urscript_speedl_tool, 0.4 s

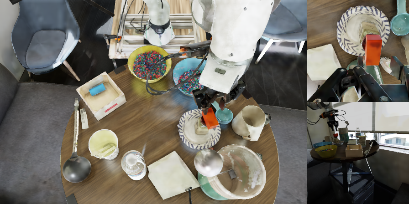R 171 534 248, 5 98 -17, 97 -1 26, 50. Camera 719, 0 89 45, 100 0 0

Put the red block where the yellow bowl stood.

speedl(in_tool([0.001, 0.001, 0.101, 0.00, 0.00, 0.00]), a=5)
rq_move(110)
